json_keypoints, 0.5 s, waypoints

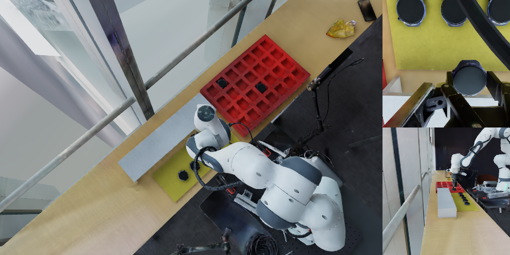R 568 70 99, 2 -3 -100, -2 100 -3, 48. Camera 341 362 1466, 20 -19 -96, -67 -74 1
{"arm": {"points": [565.5, 73.3, 218.7, 568.4, 35.8, 99.8, 566.7, 103.8, 97.8]}}

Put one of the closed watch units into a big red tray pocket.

{"arm": {"points": [625.7, -134.3, 219.5, 626.3, -148.4, 99.5, 624.4, -120.7, 99.4]}}
